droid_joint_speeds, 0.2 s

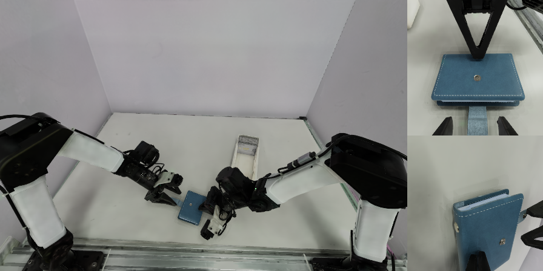R joints 64 110 50 14 -8 -99, 180 17 30, 18 68 -71, 17 69 71, 0. L joints -33 101 43 -6 47 59, 209 115 46, -16 -77 -62, -97 24 -5, 43. Camera -183 19 664, 76 0 -65, 2 -100 2

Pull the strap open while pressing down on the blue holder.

[-0.01, -0.01, -0.01, 0.00, 0.00, 0.00, 1.00, -0.01, -0.02, 0.01, -0.04, -0.01, 0.03, 0.53]
